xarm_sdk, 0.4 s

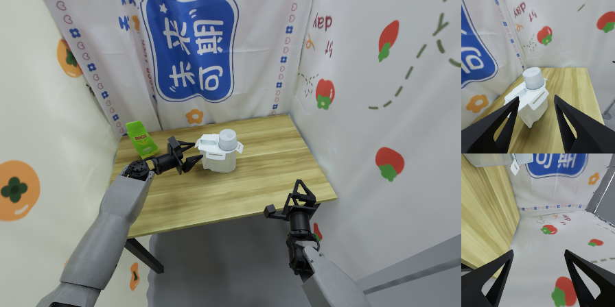R 544 -75 215, 100 8 1, 0 -11 99, 89. L 642 289 242, 70 -70 -15, -71 -67 -20, 60. Base. Head 10 49. Camera 152 68 815, 65 12 -75, 16 -99 -2
right.set_servo_cartesian([543.8, -75.3, 215.3, 89.3, -6.0, 94.6])
right.set_gripper_position(839)
left.set_servo_cartesian([641.6, 289.4, 241.9, -125.7, -75.5, -99.9])
left.set_gripper_position(570)
base.move(0.0, 0.0, 0.0)
head.move(10.2, 49.5)

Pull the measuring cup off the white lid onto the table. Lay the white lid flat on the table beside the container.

right.set_servo_cartesian([563.6, -52.3, 214.3, 86.2, 8.8, 97.0])
left.set_servo_cartesian([669.9, 294.0, 246.3, -134.4, -71.7, -98.0])
left.set_gripper_position(566)
base.move(-0.2, 0.0, 0.0)
head.move(10.2, 49.6)
